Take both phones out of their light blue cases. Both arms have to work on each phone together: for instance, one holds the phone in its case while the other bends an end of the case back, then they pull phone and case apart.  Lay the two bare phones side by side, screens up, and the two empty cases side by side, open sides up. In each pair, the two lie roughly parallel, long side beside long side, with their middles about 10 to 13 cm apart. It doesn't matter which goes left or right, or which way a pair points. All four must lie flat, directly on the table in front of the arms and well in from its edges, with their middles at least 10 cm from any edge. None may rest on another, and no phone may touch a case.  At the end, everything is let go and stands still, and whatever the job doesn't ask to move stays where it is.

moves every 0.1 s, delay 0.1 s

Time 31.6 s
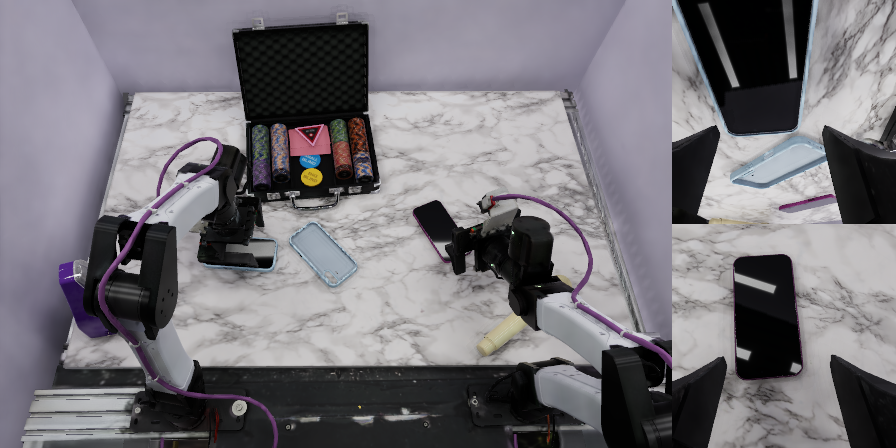C560 R568724370468547582593500536086 L459732368502600508507492599086

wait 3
L500502499
L498503498
L497504497498500500500
L496505497
L495505498
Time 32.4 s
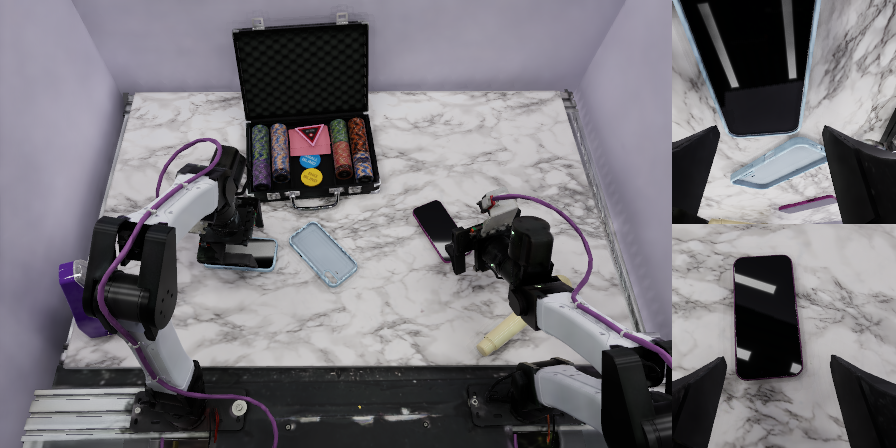C560 R568724370468546583593500537086 L459732368502600508506492600086

L495506497
L495507496498500500500
L496508496497501500500
L497510496496501500500
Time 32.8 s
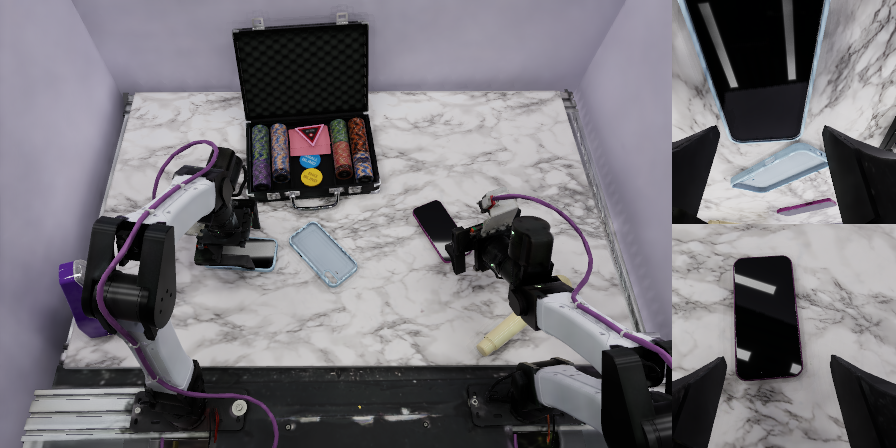C560 R568724370468546583593500537086 L457733367501600507504493600086

L498512496495502501500
L499515495494502501500
L499516495494502501500
L499516496494502501500
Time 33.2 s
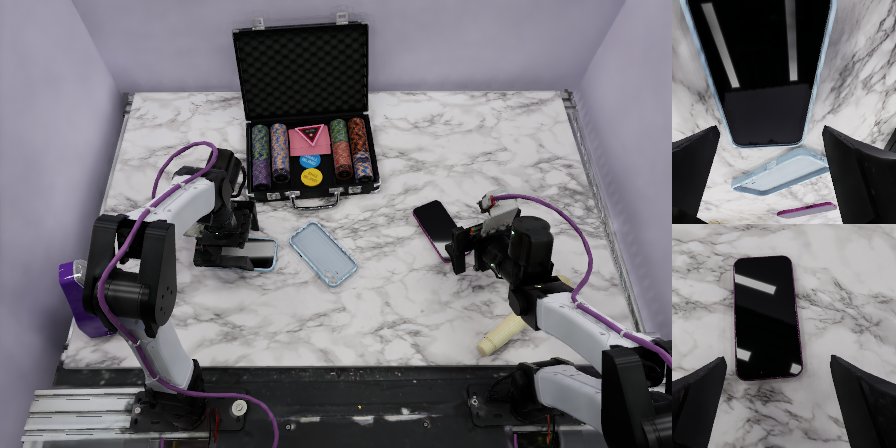C560 R568724370468546583593500537086 L457735367501600505504495600086

L499515498494502501500
L499513499495502501500
L500511500496502500500
L500507502497502500500
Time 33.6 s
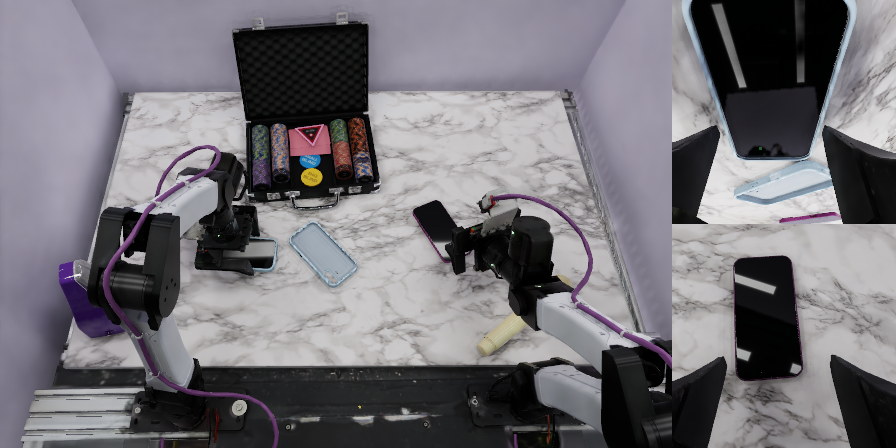C560 R568724370468546583593500537086 L457738366500600500504499600086

L500505503
L500505503
L500504503
L500502504
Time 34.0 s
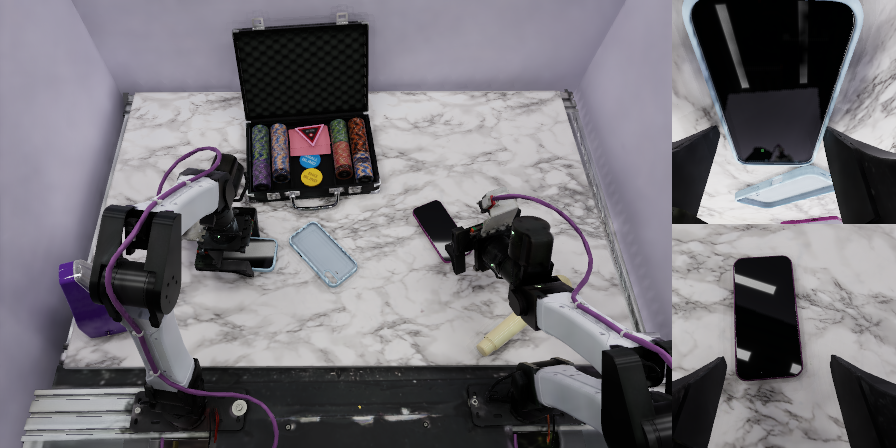C560 R568724370468546583593500537086 L456739366500600499505501600086

L501502503
L501501502
hold
hold
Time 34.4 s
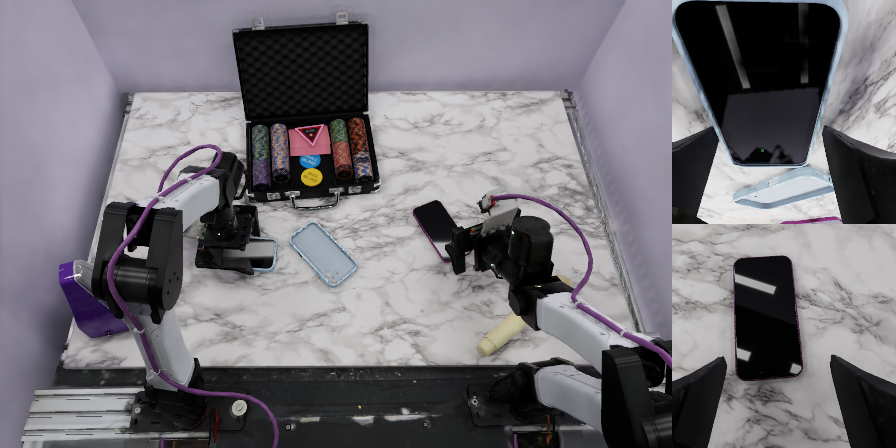C560 R568724370468546583593500537086 L456739367500600499506501600086

hold
R494499497499498499500 L501501499500500500474
R488498495498497499500 L501502499500499500474
R475496489496494498500 L500502499499499500482
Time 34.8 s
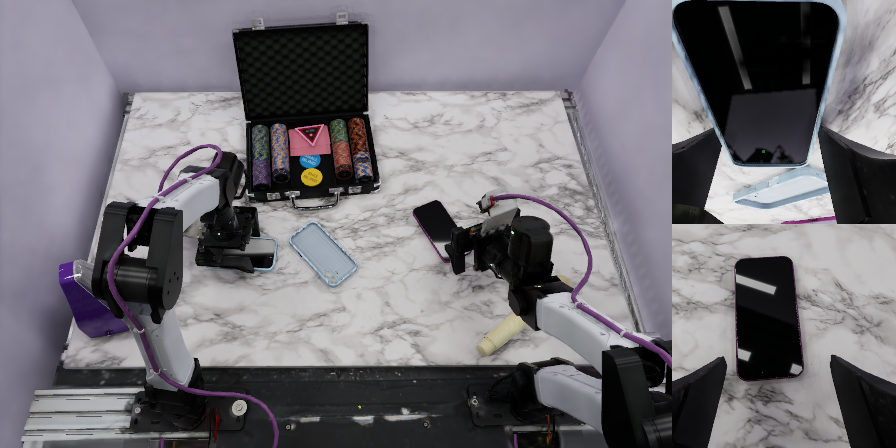C560 R567723370467546583593499538086 L456739367500600499506500600077

R467497484494493496500 L500502498499499500486
R472500483493494496500 L500502498499499500486
R473503481491495496500 L500502498499499500486
R475506481489496495500 L500502498
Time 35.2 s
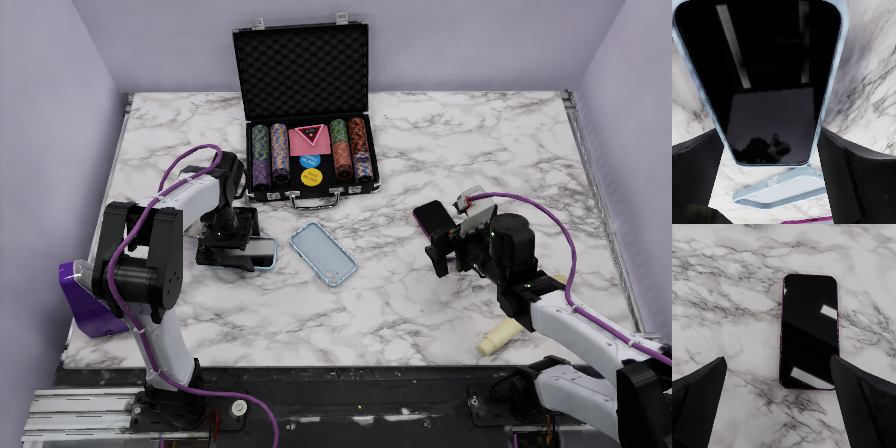C560 R555719367458546578588497548086 L457739367500600500506500600075

R474506481489496495500 L500502498
R470505479489495494500 L500498498
R471508479489496493500 L500495498
R474511480488496492500 L500493498
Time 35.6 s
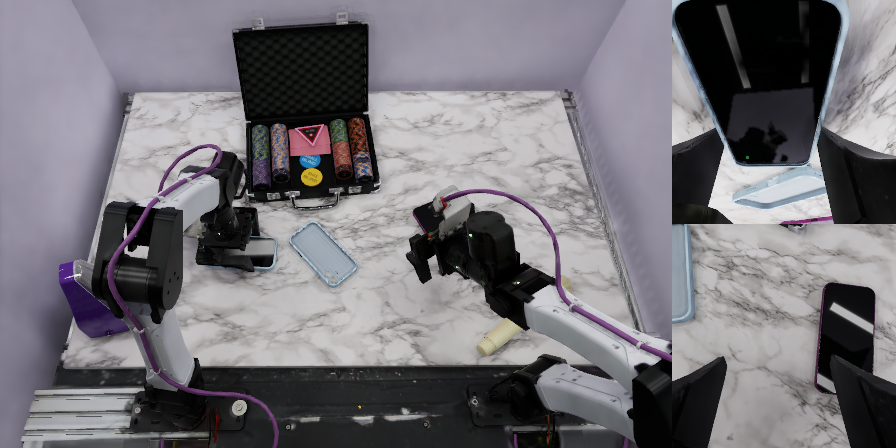C560 R544715362452550572583497556086 L457739367500600500506500600075

R474511480488496492500 L501485498499500500490
R474509481489496492500 L502477498499501500490
R475509482490496492500 L503472498
R473509481490495492500 L510469499501505498490
